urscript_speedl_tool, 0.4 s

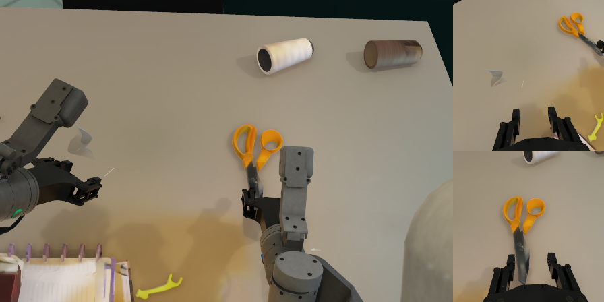R 157 807 501, 0 51 86, 100 0 0, 46. L -124 704 445, 35 71 62, 88 -1 -48, 41. Camera 854, 9 81 58, 99 -11 0

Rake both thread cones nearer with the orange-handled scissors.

speedl(in_tool([-0.014, -0.018, 0.006, -0.02, -0.01, 0.03]), a=5) # right
rq_move(95) # right
speedl(in_tool([-0.006, -0.018, -0.018, -0.03, 0.05, 0.05]), a=5) # left
rq_move(108) # left
